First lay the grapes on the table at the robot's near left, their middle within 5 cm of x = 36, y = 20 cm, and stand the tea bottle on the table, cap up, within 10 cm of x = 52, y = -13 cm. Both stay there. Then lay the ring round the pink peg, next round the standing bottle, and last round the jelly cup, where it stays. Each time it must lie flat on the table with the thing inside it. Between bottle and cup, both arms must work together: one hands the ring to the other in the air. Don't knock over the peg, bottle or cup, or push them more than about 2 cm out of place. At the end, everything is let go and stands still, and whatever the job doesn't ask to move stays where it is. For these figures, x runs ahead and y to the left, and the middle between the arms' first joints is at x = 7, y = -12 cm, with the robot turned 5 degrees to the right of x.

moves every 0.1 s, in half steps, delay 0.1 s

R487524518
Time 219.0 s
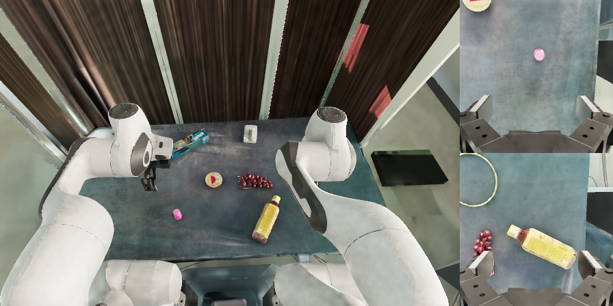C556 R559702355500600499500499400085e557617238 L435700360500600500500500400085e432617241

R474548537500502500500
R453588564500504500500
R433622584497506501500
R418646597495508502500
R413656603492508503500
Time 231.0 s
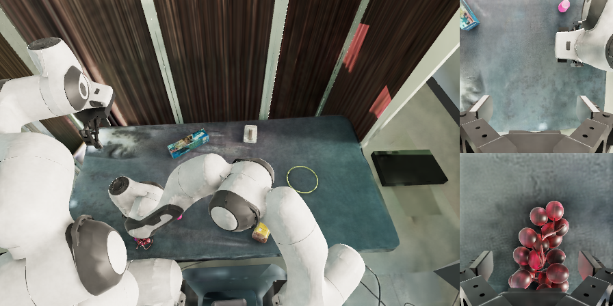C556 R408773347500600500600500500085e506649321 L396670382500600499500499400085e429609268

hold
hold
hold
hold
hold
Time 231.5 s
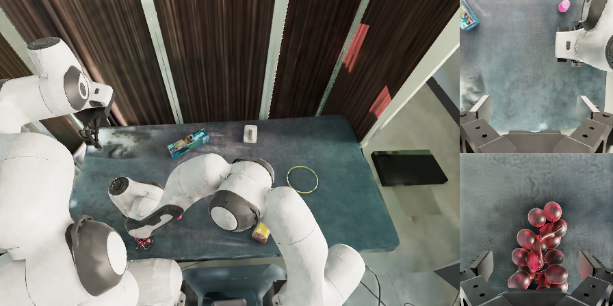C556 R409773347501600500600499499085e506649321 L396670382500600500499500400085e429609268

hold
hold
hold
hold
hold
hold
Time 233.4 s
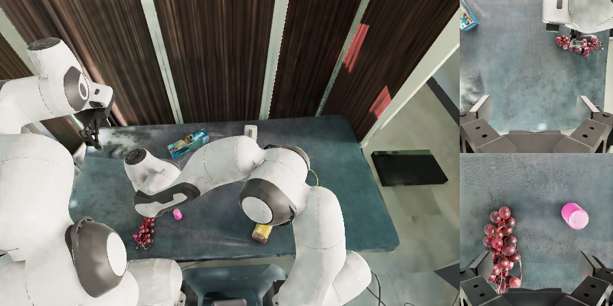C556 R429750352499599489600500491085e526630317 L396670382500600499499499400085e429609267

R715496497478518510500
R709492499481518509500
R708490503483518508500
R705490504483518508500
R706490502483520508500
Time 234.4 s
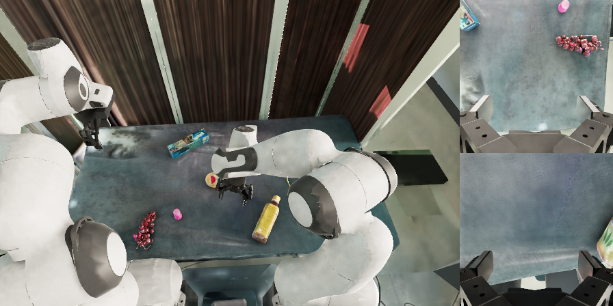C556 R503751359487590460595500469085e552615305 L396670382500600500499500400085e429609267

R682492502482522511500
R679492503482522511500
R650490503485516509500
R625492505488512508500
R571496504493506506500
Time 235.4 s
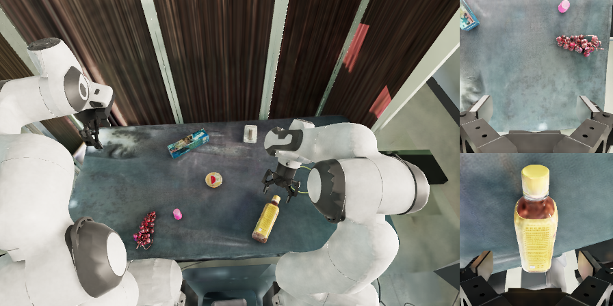C556 R544749362475582449589499454085e564616306 L396670382500600500500500400085e429609267

R502502496
R502502496
R502502496
R502502496
R502502496
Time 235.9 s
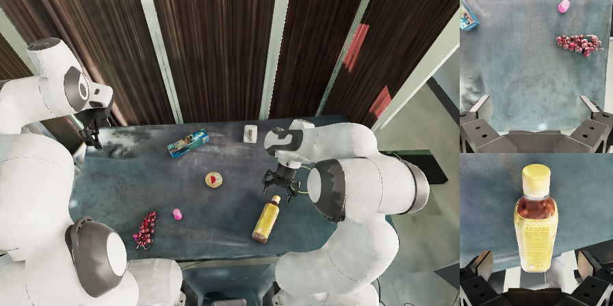C556 R544750362475582448589499455085e564616306 L396670382500600500500500400085e429609267

hold
hold
hold
hold
hold
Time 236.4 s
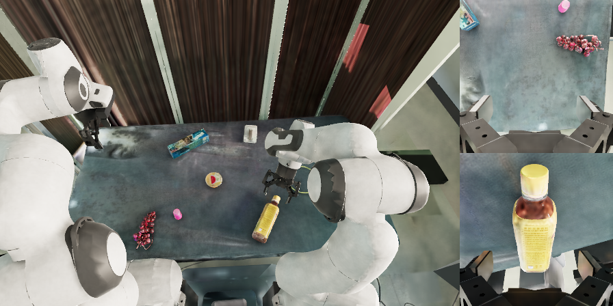C556 R544750362475582448589499455085e564616307 L396670382500600500500500400085e429609267

R491524487
R481548474
R473576459
R465596451
R465596451
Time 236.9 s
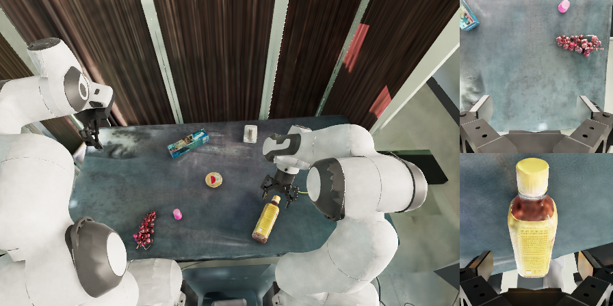C556 R542756357476582448590499456085e564617308 L396670382500600500500500400085e429609267

R465588456
R472568470
R476550480
R481530493504504502460
R486516502504504502460
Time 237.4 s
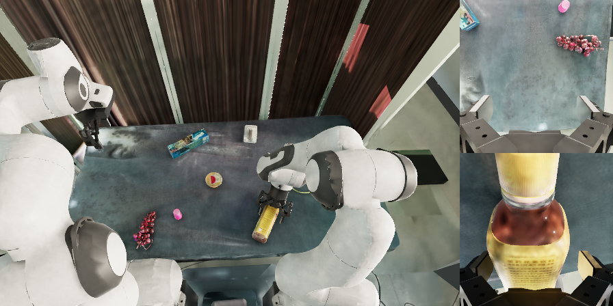C556 R538770348476581446590498457085e565620315 L396670382500600500500500400085e429609267

R488506508504504502460
R490504508504504502460
R490504507504504502460
R490504507504504502460
R490504507504504502460
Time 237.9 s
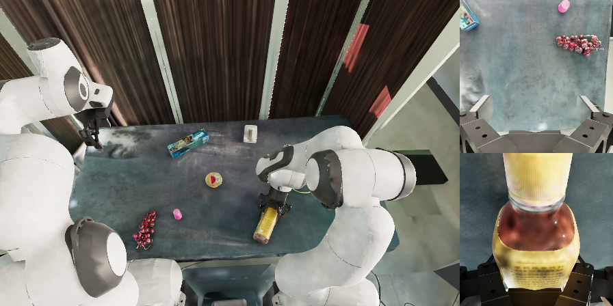C556 R538771348476581447590498457054e565621316 L396670382500600500500500400085e429609267

R490504507504504502460
R490476507504504502460
R491448505504504502490
R492410503504504502490
R491374500504504502490
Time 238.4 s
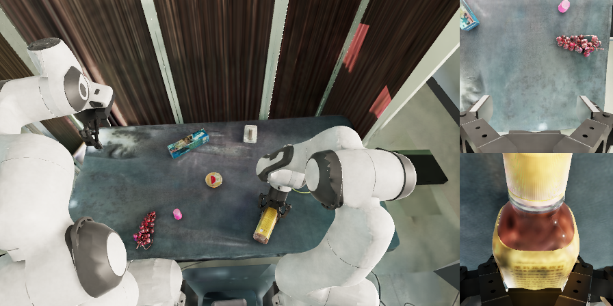C556 R538770348476581447590499457054e564620314 L396670382500600500500500400085e429609267

R493360501504504500490
R497362503507504499490
R498398499507504499490
R498434495506504501490
R495464491
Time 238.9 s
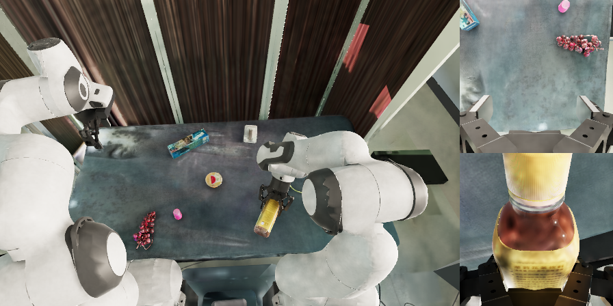C556 R538752349476582447590498457054e559613301 L396670382500600500500500400085e429609267

R493480490
R493484492
R493482497
R496480500
R500482500
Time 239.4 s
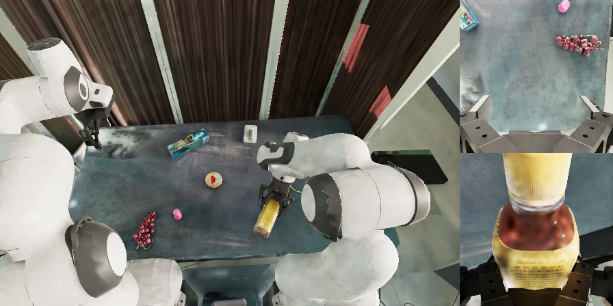C556 R537751348475582448590499456054e558612298 L396670382500600500500500400085e429609267

R501486498
R501490498
hold
hold
hold
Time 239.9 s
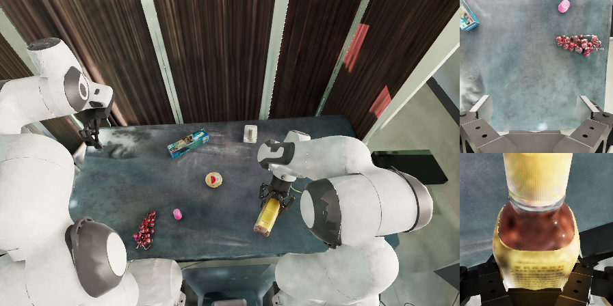C556 R537748348475582449589500455054e557612295 L396670382500600500500500400085e429609267

R499504502
R499504502
R498504504
R493502510501510489490
R485500517504520478490
R474496528508534459490
R466492535512544444490
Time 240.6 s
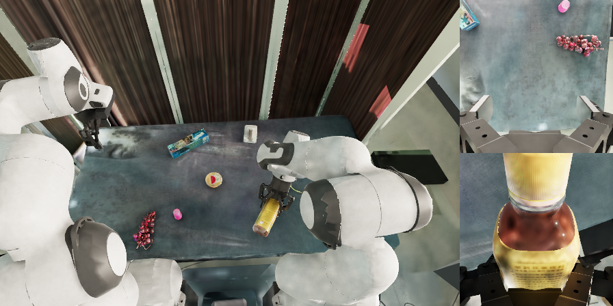C556 R536749348475583450587496450054e557611294 L396670382500600500500500400085e429609267

R463488538515548434490
R467486538516548428490
R471484539516548428490
R473484545517548429490
R472486551518550431490
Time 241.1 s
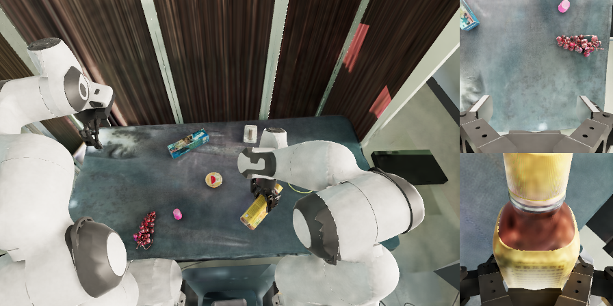C556 R529747353495591459559469425054e552611291 L396670382500600500500500400085e429609267

R469486554518550431490
R464488554517550433490
R460492554512550435490
R455496559511552437490
R454502562511552437490
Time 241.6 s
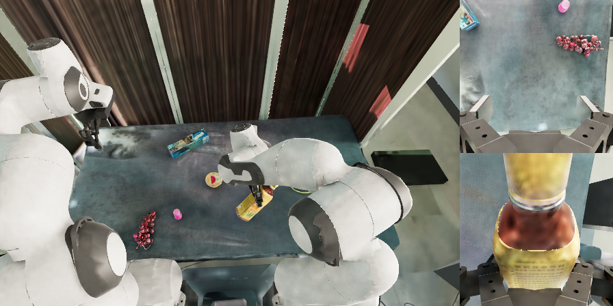C556 R524742358523591465515461409054e550612294 L396670382500600500500500400085e429609267

R453504564511552437490
R453506564512552435490
R454508567512552435490
R456508568513552433490
R458510569514550432490
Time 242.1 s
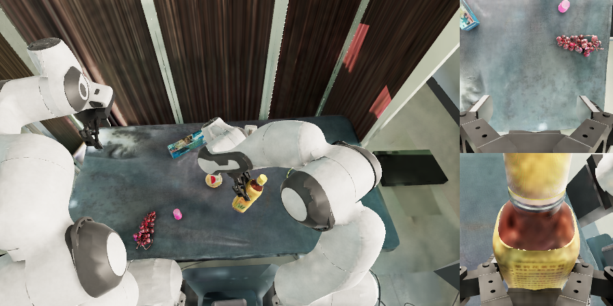C556 R516738363544579458468470410054e548619311 L396670382500600500500500400085e429609267

R458512569513550429490
R460524568514544436490
R463538567512538444490
R473564558509522460490
R486584549508510473490
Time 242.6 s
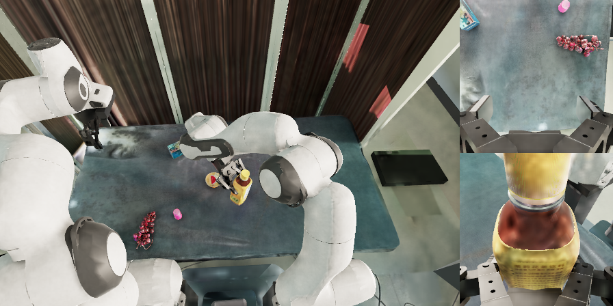C556 R509738369555564446436491424054e539633328 L396670382500600500500500400085e429609267

R497582536507502481490
R505568528508500484490
R505556527508498486490
R504548526509496489490
R503538528511496490490
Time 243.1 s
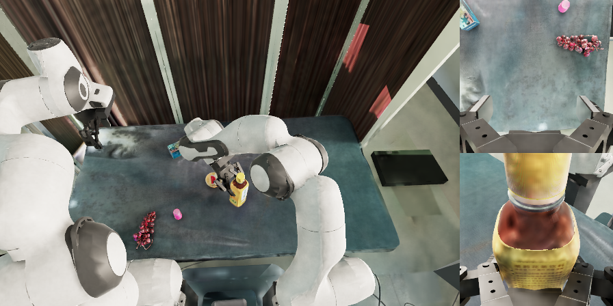C556 R507748371556560442432493427054e536642335 L396670382500600500500500400085e429609267

R502532525511496490490
R502528525511496490490
R502526525509496489490
R502528525509496489490
R504528524509496489490
R502526521508496493490
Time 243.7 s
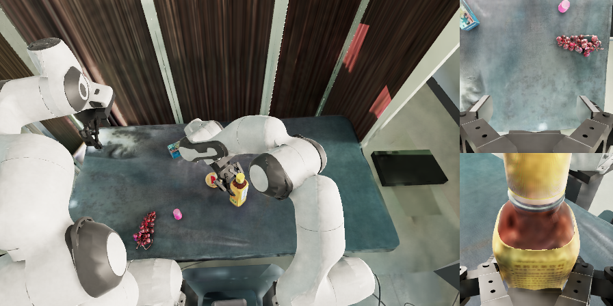C556 R508749373557560444432496427054e535644336 L396670382500600500500500400085e429609267

R499520513504498495490
R499510506
hold
R504494502
R504492502
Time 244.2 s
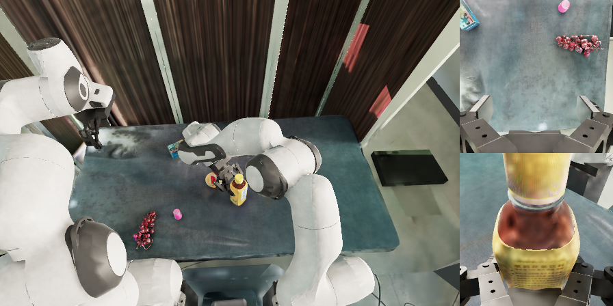C556 R507753375559560446433500426054e533647338 L396670382500600500500500400085e429609267

R503492499
R503492497
R504494495
R504494495
R504496495
R504500495
R504502495500498500531
R504504495500498500531
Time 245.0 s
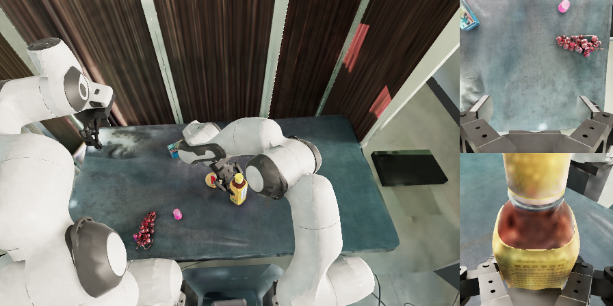C556 R507753375559560446433500426054e533647338 L396670382500600500500500400085e429609267

R504504495500498500531
R504504495500498500525
R502506496500498500513
R500510496
R485496509
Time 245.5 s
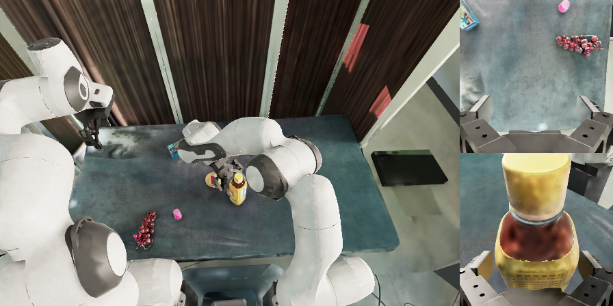C556 R507752375559560446433500426085e533646337 L396670382500600500500500400085e429609267

R470480522
R450454541
R434438558
R433426588498496504500
R440426611496492505500
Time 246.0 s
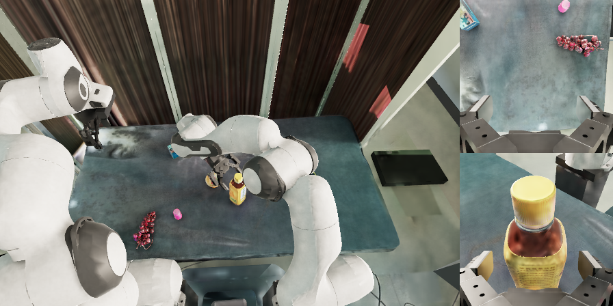C556 R502742380561560448434502425085e530647337 L396670382500600500500500400085e429609267

R496458637495480506500
R546492653496468509500
R589520655495462511500
R611530650493460510500
R618532646494458513500
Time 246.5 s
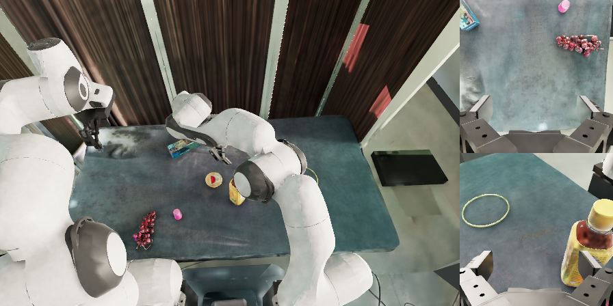C556 R508730404568561460449501414085e526654339 L396670382500600500500500400085e429609267

R622530642496456514500
R628530634497454516500
R634530625498452514500
R647534603496450514460
R656536583497450512460
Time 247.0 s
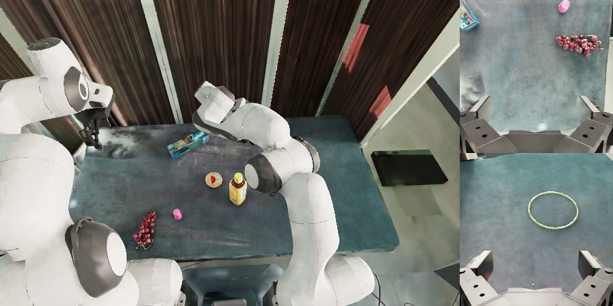C556 R533732432572566480475498403085e535653342 L396670382500600500500500400085e429609267

R663548538497450512460
R667558500497450512461
R651572440497448512475
R634578390497448512487
R600588354495450511500
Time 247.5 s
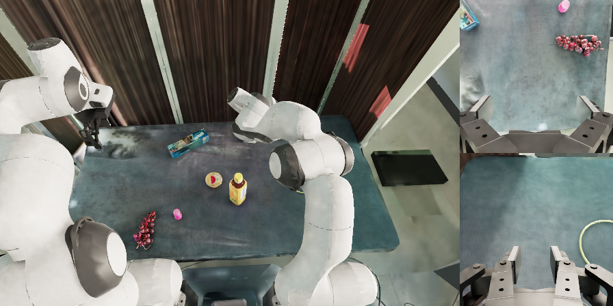C556 R565741442571570503507498400031e551642338 L396670382500600500500500400085e429609267

R573590336494452513500
R543596359497466512500
R521600391499480511500
R506598434501492507500
R495598472503498508500
